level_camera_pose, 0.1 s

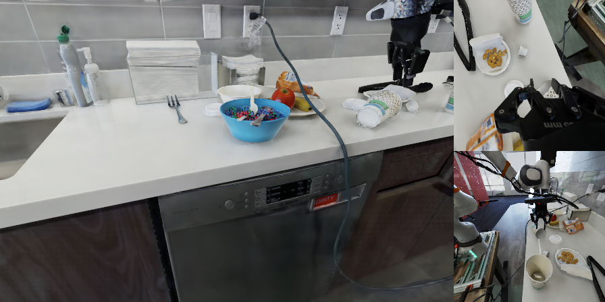R 492 134 632, 32 94 11, -7 13 -99, 48. Camera 248, 0 50 87, 100 0 0
R623534408532594511493513401048

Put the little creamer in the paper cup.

R632535412518598505478509403048
